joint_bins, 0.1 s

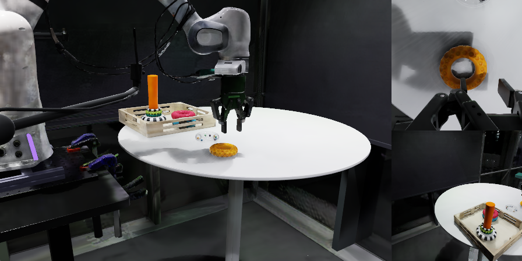R joints 1 30 -22 -115 14 140 69, 565 -207 78, -1 0 -100, 99 -11 -1, 49. Camera -48 -1037 359, 49 83 -27, 86 -50 0

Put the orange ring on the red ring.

126 132 130 130 129 131 127 140
